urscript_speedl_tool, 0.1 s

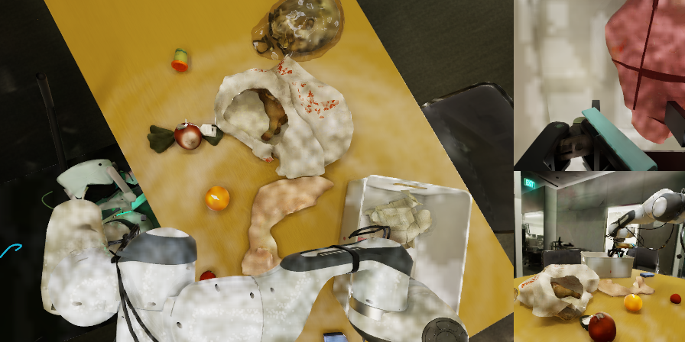R 377 776 -235, 25 97 -1, 14 -3 99, 61. Camera 886, 1 100 7, 100 -1 0

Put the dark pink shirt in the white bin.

speedl(in_tool([-0.008, 0.000, -0.003, 0.00, 0.00, 0.00]), a=5)
rq_move(22)
